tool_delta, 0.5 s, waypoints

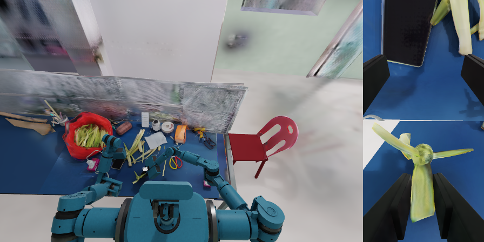R -245 1166 475, -66 71 -26, -37 0 93, 19. L -444 1147 580, 0 100 0, 100 0 2, 72. Camera 1235, 2 76 65, 100 -3 0

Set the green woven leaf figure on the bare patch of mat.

R507565417468537507498 L498501501500500500500
